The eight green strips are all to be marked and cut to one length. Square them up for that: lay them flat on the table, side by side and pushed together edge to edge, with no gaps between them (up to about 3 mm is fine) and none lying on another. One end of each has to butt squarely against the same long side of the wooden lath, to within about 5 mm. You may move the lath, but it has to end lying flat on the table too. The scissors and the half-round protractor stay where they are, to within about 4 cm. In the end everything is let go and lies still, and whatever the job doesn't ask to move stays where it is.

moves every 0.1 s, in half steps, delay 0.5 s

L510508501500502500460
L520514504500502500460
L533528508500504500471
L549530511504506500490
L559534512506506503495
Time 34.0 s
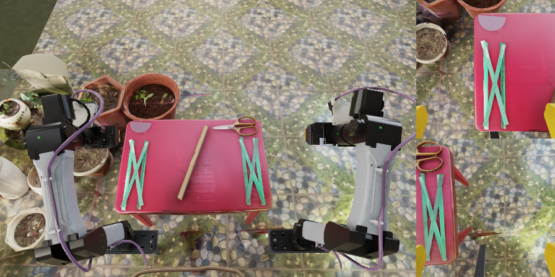C562 R588674342500590543600501499093 L411671341499587550600500502084

L561532515508504503500
L550524517510502501500
L548526519512500501500
L552528522512500501500
L560532521512504501500
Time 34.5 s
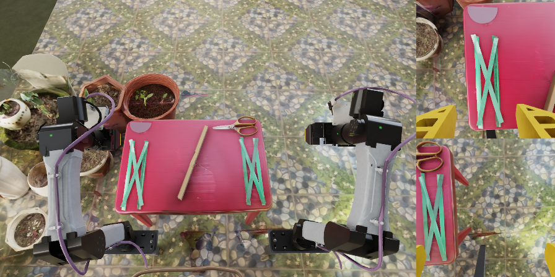C562 R588674342500590543600501499093 L420681342504590544600498495045

L562532523512504501500
L562534525510502499500
L561536527510502499500
L561540529510502499500
L563548531508502501500
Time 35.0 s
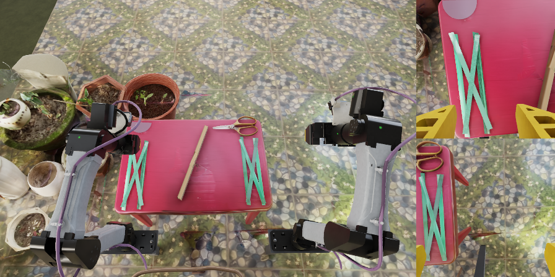C562 R588674342500590543600501499093 L432690344506590543599499489045

L565550531506502501500
L565550531506502501500
L565550531506502499500
L565550529508504499500
L565550529508504499500
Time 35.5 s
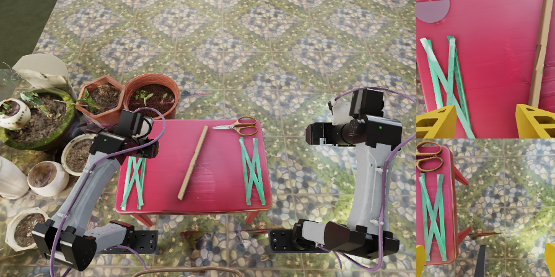C562 R588674342500590543600501499093 L445700345509590544599499483045

L567552527508504499500
L567552529506504499500
L565556527506504499500
L563560527506504499500
L558556522506504499500
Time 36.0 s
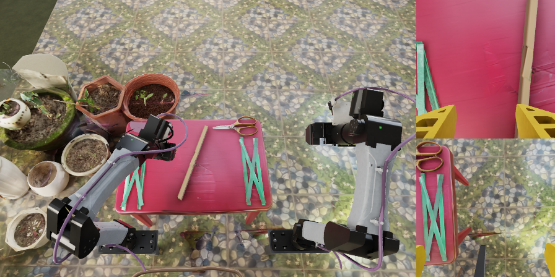C562 R588674342500590543600501499093 L458712348511590542597499477045

L550556521506504499500
L544552521508502499500
L536548518508502499500
L525530515506500499500
L519526514506500499500
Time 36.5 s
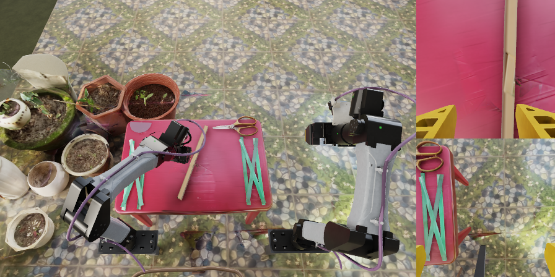C562 R588674342500590543600501499093 L472726351514590540596498471045

L515524514506498501500
L511530507
L510532503
L508526503
L506522505
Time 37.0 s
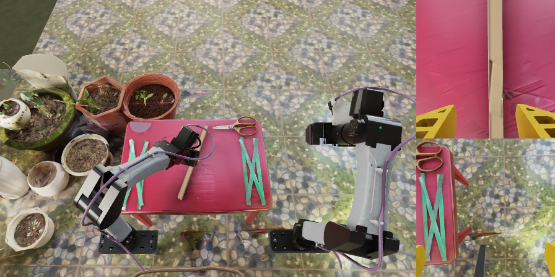C562 R588674342500590543600501499093 L477733353516590541595497469045

L506522505
L504524504
L504524502
L502518502
L502512502
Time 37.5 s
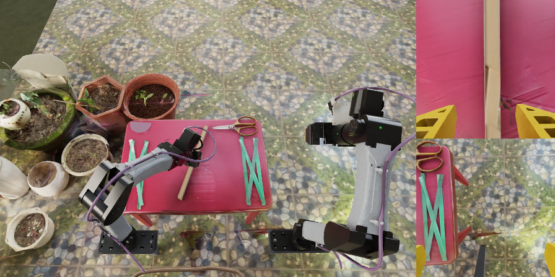C562 R588674342500590543600501499093 L478737354516590542595497470045

L502508502
L502508502
L500508500
L500508500
L500508500
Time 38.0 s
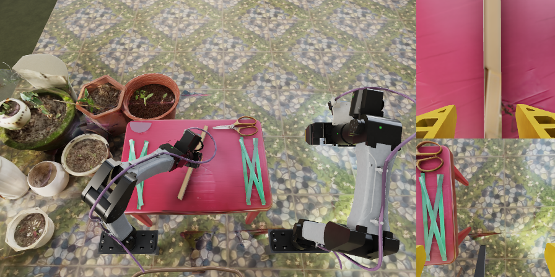C562 R588674342500590543600501499093 L478739354516589542595497470045

L500506500
hold
hold
hold
hold
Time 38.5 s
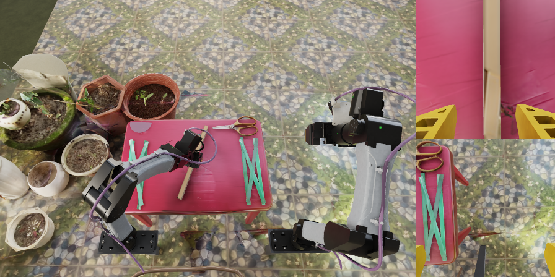C562 R588674342500590543600501499093 L479740354515589543595498470045

L504510498498502502500
L508520499496502502500
L512524497494502503500
L510514501
L510504505
L509500509498500498500
L509502509498500500500
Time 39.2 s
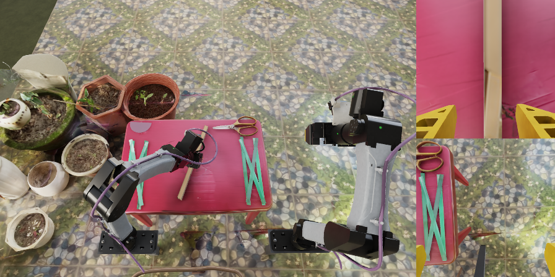C562 R588674342500590543600501499093 L479743353513590541595500470045

L509502509
L511500511
L513496513500500498500
L513492513
L512488515
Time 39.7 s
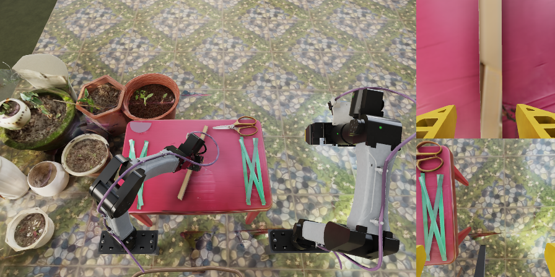C562 R588674342500590543600501499093 L479747352511592538595501469045

L511488513
L511488513
L511488513
L511488513
L509488509
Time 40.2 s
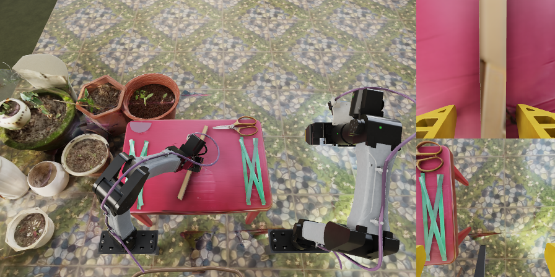C562 R588674342500590543600501499093 L478749352510592537595502470045

L506492505
hold
hold
hold
L498500498498500500460
L498500496498500500460
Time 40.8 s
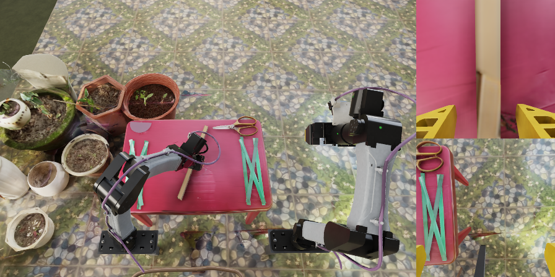C562 R588674342500590543600501499093 L480748354511592538595501470045

L498500496498500500478
L498500498498500500484
L498500498498500500484
L498500498498500500484
R494506503500500500460 L498488498
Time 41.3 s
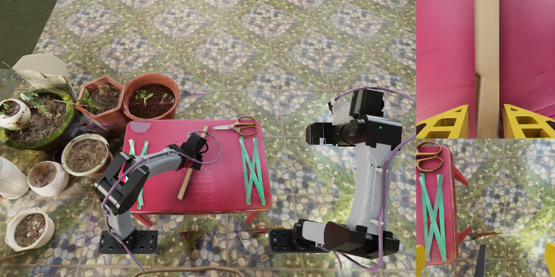C562 R588674342500590543600501499093 L480747354512592538595501470017

R487512505500498500460 L498474500
R479522508502498500460 L497456506500510500490
R470524513504496500471 L499442514500520500490
R462528518506496499480 L499438526502534498490
R457526522510496499494 L498436540506544497490
R451532523514498498500 L497442546509550495490
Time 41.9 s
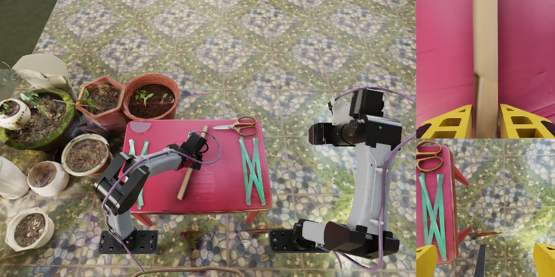C562 R588675342499591542600501499054 L480747354511592538595501470017

R449536527514498498500 L499450544509556495490
R465518524516502498500 L505462531507546495490
R467516531516502500500 L507472529506548497490
R462522532516502500500 L507482529504550496490
R461524526514500500500 L505488527504544496490
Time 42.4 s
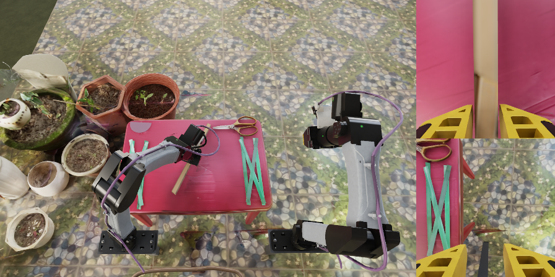C562 R579686344495592538600503506025 L479741358515593533590501456017

R455528527514498500500 L503496530502546498490
R454532533514500500500 L503498530502548498490
R460526532514500500500 L505498527502544498490
R458534534512500499500 L503498528502546496490
R456542537512500499500 L503498526502550496490
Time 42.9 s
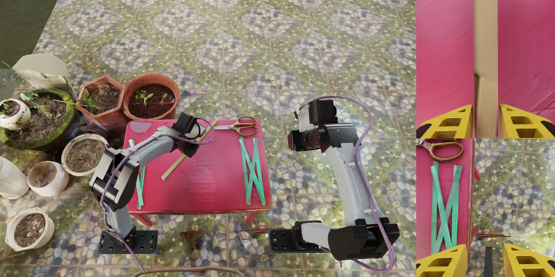C562 R569696347493592539599502511025 L478736365525592530576501435017

R458540534508500499500 L503498525502544496490
R456544535508500501500 L501500524500546496490
R454544539510500501500 L501502524500548496490
R458540534510500501500 L502502522500544496490
R456546532510498501500 L500506520500546496490
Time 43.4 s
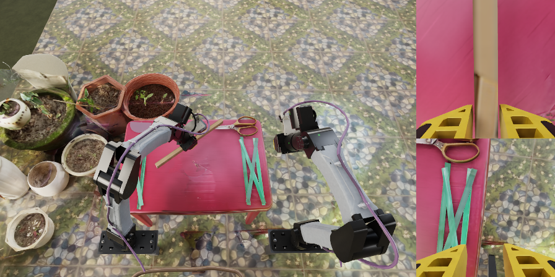C562 R559705351491590542599502517025 L478736372532592523556501417017

R454546535512498501500 L498508518498548496490
R460540532510500501500 L502508516498542496490
R456546534510500501500 L499510514498542496490
R454550535510500501500 L499512512496542496490
R463542530510500501500 L499512506497536494490
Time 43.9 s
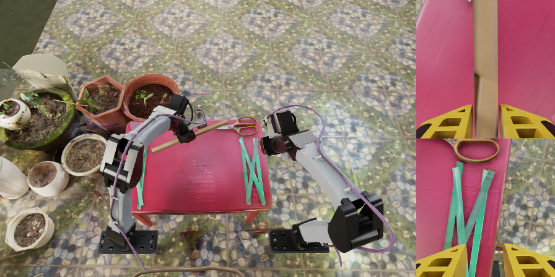C562 R551715354490590542598502520025 L477736378535592516538502408017

R465546528508500501500 L497520506497534494490
R469542529510500501500 L496524502494532495490
R473534525510502501500 L500520502497526494490
R478536520508502501500 L502526498497520494490
R484532518508502501500 L501526492495516493490
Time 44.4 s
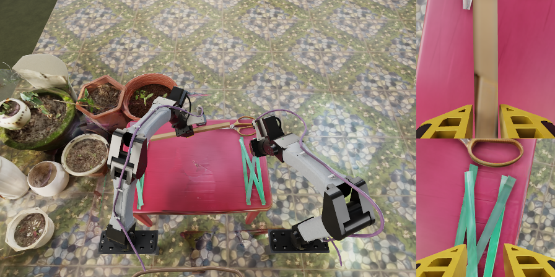C562 R542727358488590542597502525025 L477738385538592509515503401017

R486532519508502501500 L501528494495512493490
R489530513506502499500 L500528496495510493490
R491524511506502499500 L500520496495508493490
R491518511506502499500 L502514498497506494490
R493518511506504501500 L502512498497504494490
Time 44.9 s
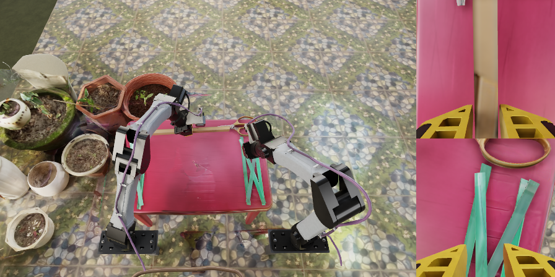C562 R538734360486589544597502526025 L477741386539592505504503400017

R495520510 L502514498497504494490
R497522508 L502516498495504493490
R497520506 L502518498495504493490
R497512506 L502514498497504494490
R497506506 L502508498497504494490
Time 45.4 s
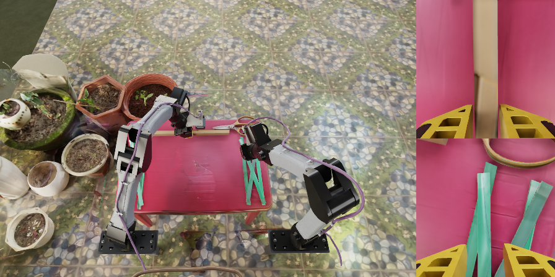C562 R537739361486588545596502527025 L477745385538592502502501400017

R497504506 L502504500499504494490
R497504506 L502504498499504494490
R500504504 L502504498497504494490
R500504502 L502506498497504494490
L500504500
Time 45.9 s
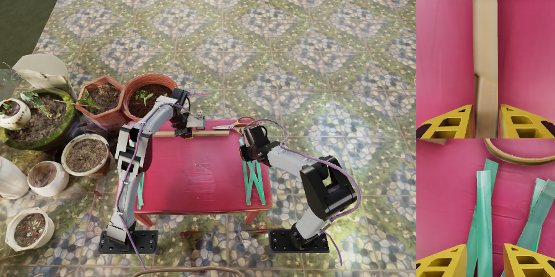C562 R537742361486588545596502526025 L477746385538593501502500400017

L500502498
hold
hold
hold
hold
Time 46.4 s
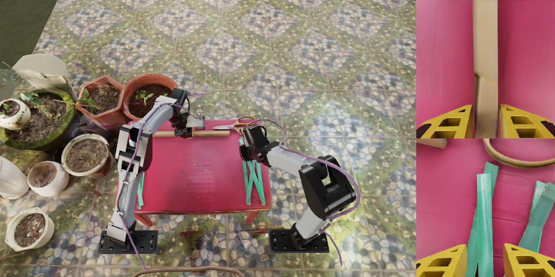C562 R537742362487588546597501525025 L477747386540592500500500400017

hold
hold
L500500498500498500518
L500500498500498500518
L500500498500498500515
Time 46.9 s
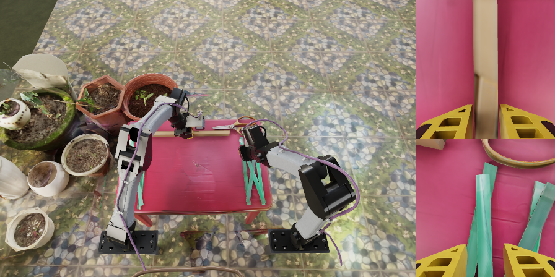C562 R537742362487588547597501525025 L477747386541591499500499400017

hold
hold
hold
R500504500498498498500 L500488500504500500500
R498508500 L500474500506500499500
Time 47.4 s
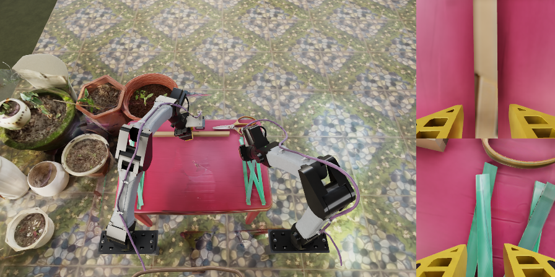C562 R537742362487588547597501525025 L477747385541591499500499400034

R498510500 L498452500506498499500
R496508500498498498500 L498428502508496499500
R498504502 L482408498508486497500
R498504504498500500500 L469392491508476497500
R498504504 L448402482508462497500
R497504506498500500500 L436424477508454497500
R497502506 L433450483508448497491
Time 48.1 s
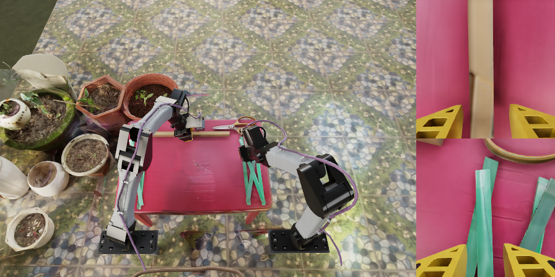C562 R537744361488588545597501525025 L477747385541591498500498400034

R497500508 L434466493512446499491
R497498508500500500500 L436472501516446500495
R495498510 L433470503518444500500
R495498510 L431470507520444500500
R495496512 L431470509522444502500
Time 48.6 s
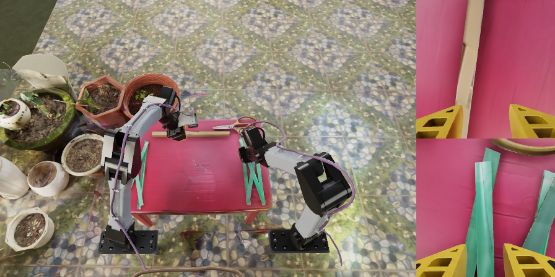C562 R537747361489590543597500525025 L466735376542591506523495403028

R495494512502500500500 L429474508520444502500
R495494512 L429476508520442502500
R495494513 L425478508520442502500
R495494513 L425480506520442504500
R495496513502500500500 L423482506520442504500
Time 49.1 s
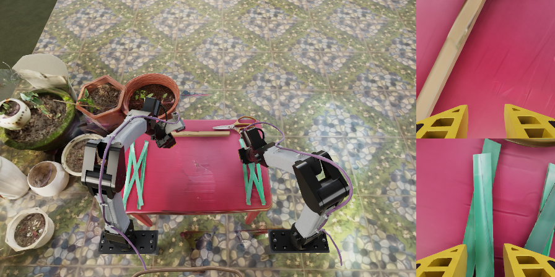C562 R537748360489590541597500525025 L455735370539590517550495414026

R495496513 L423484506520442504500
R495498512 L423486506520442504500
R495498512500500500500 L423488506519444506500
R495498512 L444482516519460506500
R495500512 L448484517519462506500
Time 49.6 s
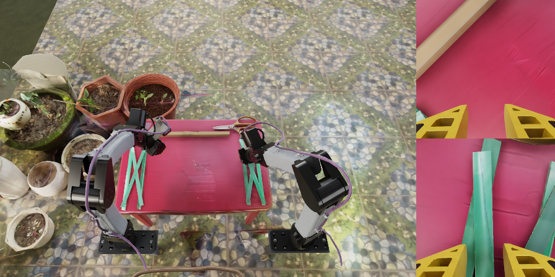C562 R537749360489591541597500525025 L443737364531590530576495435026

R495500510 L450486517521466506500
R497502506 L454486513519470508500
L456488517519474508500
L463486524519478508500
L464490520517478508500
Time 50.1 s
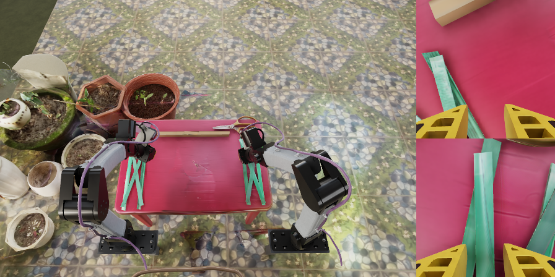C562 R537749361489590541597500525025 L433739360522590538591495458026

R500504500 L466488520517480508500
L472490521517484510500
R500504500 L474490521517488510500
R502504498 L477492524517490510500
R502506498496500500500 L477494524515490510500
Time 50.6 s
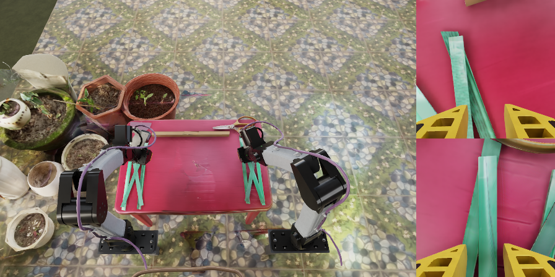C562 R536749362489590542597500525025 L428742358517590541595495470026

R502506498 L478492522515492510500
R502504496 L480490522513492509500
R503506494 L480490518511492509500
R503506492 L480490518511492509500
R503504494 L480490518511492509500
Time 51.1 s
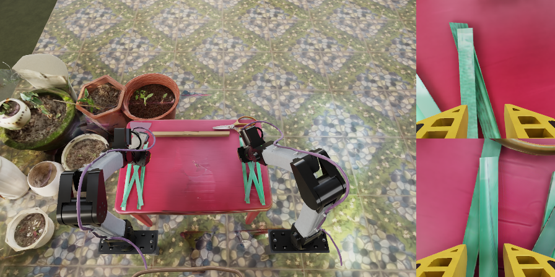C562 R536749362489590542597500525025 L427744358515589543597496474026

R503504494 L480490518511494509500
R503504494 L484490514509494507500
R503504494 L489490511508496505500
R503504494 L493492507
R505506494 L498494504
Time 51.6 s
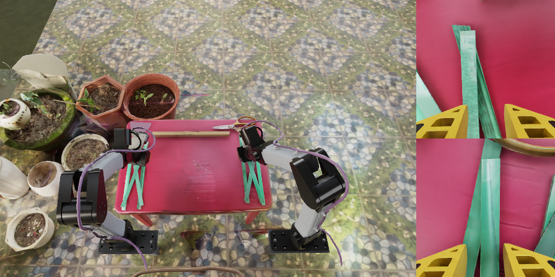C562 R536749363489590542597500525025 L426744359514588545597498475026

R503504494 L500494502
R503504494 L502496500
R503504492 L502496500
R503504494 L502496500
R503504494
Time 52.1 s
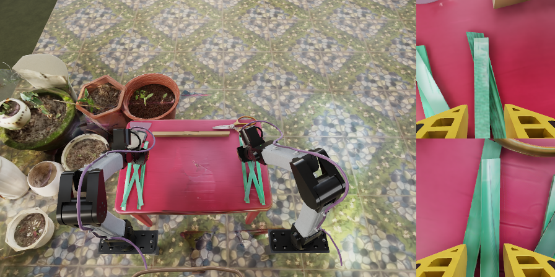C562 R536749363489590542597500525025 L424744360510587548597501477026

R503504494
R503504494
R505504494
R503504494
R503504494496500500475
R503504494496500498475
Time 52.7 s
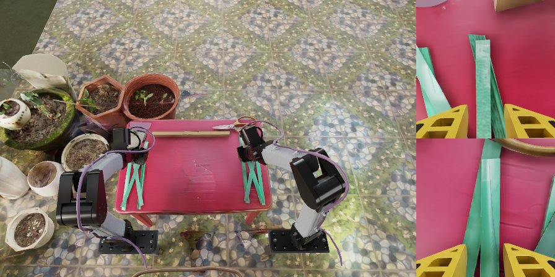C562 R536749363489590542597500525025 L424743360510587549597501478026

R507506493496500498487
R507506493496500498487
R505504492498500498487
R503492492 L498504500498500500500
R503480494 L496510500496500500500
R490456495498502500490 L494514501
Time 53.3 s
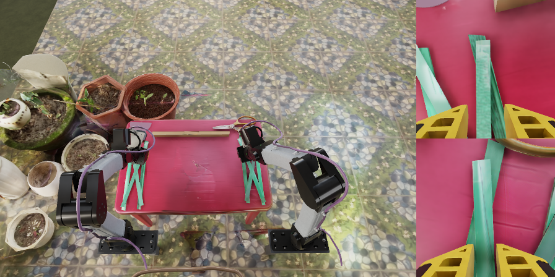C562 R535749363489590542597500526014 L424743360510587549597501478026

R479436494498504500490 L494518501494500501500
R450428495502508502490 L496520502492500501500
R428424498506512505490 L496524502492502501500
R425426506509514507490 L496522502492502501500
R423438510509518509490 L498520502492502501500
R425458508507520507490 L498518504494502501500
R417472505505522507490 L498520504492502501500
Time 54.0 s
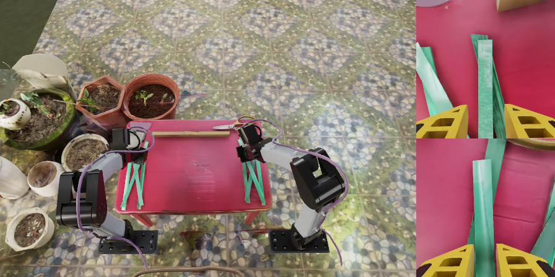C562 R532746360491593536597499525014 L424744360510587548598501478026

R441476504506518505490 L498518504494502501500
R439474506505518507490 L497516506494502501500
R435472509507520507490 L497514506
R416474513507520507490 L497516508494502501500
R405478506507520509490 L497516508494502501500
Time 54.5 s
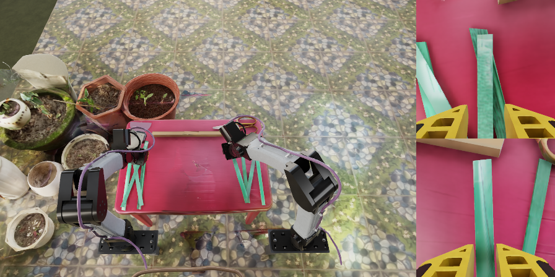C562 R515739360491592538598501519014 L424745360510588546598500478026

R407482504507520509490 L497516508494502501500
R431484507507520507490 L497512510
R441492510507518507490 L497512510
R451498511506518505490 L497512510
R457498511508514505490 L497512510
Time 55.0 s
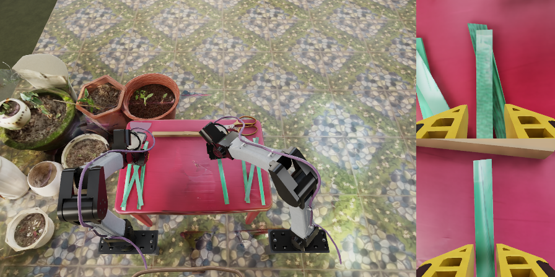C562 R499739360493592538599503511013 L424747359510589545598500478026

R468502513508510505490 L497512512496502500500
R479502512508508505490 L497512512
R482498516508506505490 L497512512
R484494522510506505490 L499510514
R483490524510504505490 L499508514496502502500
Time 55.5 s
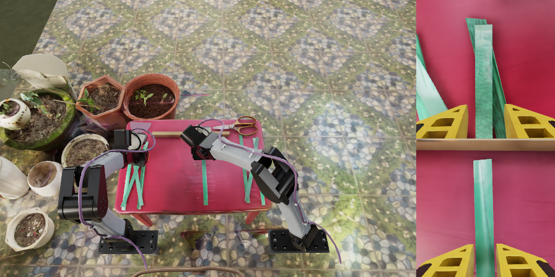C562 R488743360494592538600505503013 L424748359510589544598500478026

R485488527510504505490 L499510514
R485482527509502507490 L499510512
R489482529509502507490 L499512510
R489484529509502507490 L500512504
R487484531509502507490 L500512498
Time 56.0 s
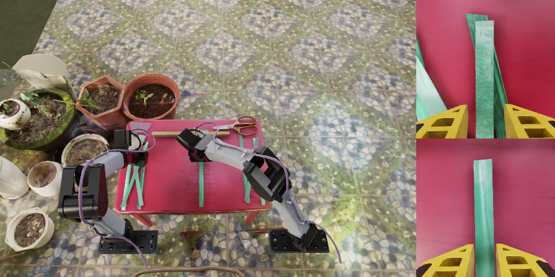C562 R488748360497593537600503501013 L423748359510590543598500479026

R489484529509502507490 L500512496
R491484527508502505490 L500512496
R491484525508502505490 L500512496
R491484523508502505490 L501512494
R496484522508502505490 L501512492
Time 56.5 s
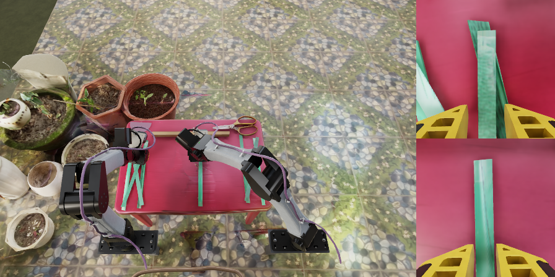C562 R487748361497593537600503501013 L423748361510589544598500479026

R496484520508502505490 L501512492
R496484520508502505490 L501512492
R494484517508500505490 L501510492
R491484513506500505490 L501512492
R491486509506498505490 L501512492
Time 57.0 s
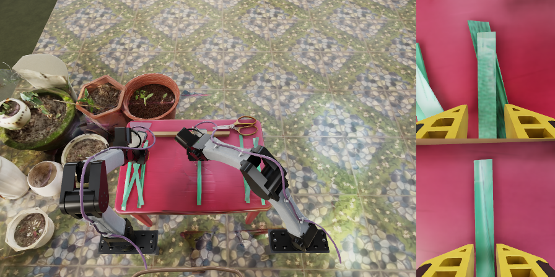C562 R486749362497592538600503501013 L423748361510589544598500478026

R493488507 L501512492
R498492504 L501512492
R500494500 L501510492
R500496498 L501512490
R502496498 L501512492
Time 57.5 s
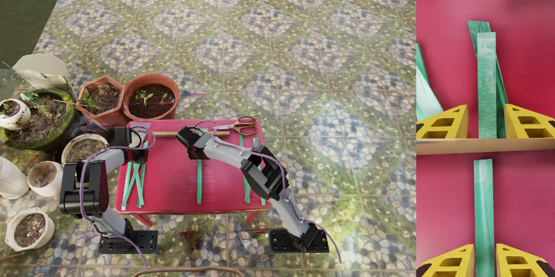C562 R486748364496592540600505500013 L423748361510589544598500478026

R502496498 L501512492
R502496498 L501512492
R502496498 L501512490
R502496498 L501512492
R502496498 L501512492
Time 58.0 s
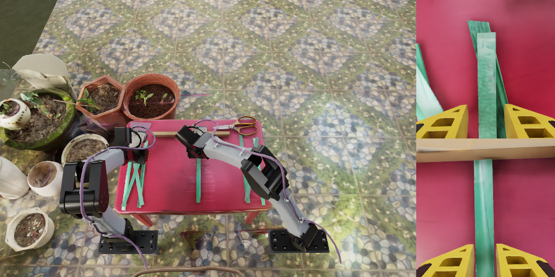C562 R486748364495591540600505501013 L423748361510589544598500478026

R502496498 L501512492
R502496498 L501510490
R502496498 L501510492
R502496498 L501512492
R500494498 L501512490
R500494500 L501512492
R498492500 L501510490
R498494500 L501512490
L501512490
L501512490
L501512490
L501512492
R500500500500502500514 L501512492494502499475
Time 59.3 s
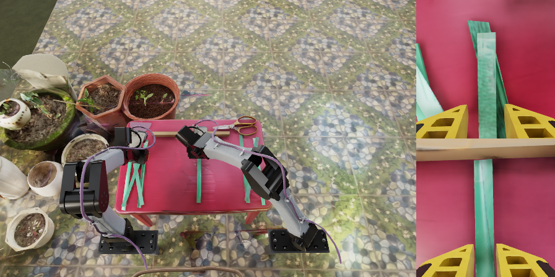C562 R486747364495591541600506501013 L423748361510589544598500478026

R500500500500500500512 L501512490494502499475
R500500500500500500510 L499512490494502501488
L499510488494500501488
L499510488494500501488
L499512488
R500494500 L499500488
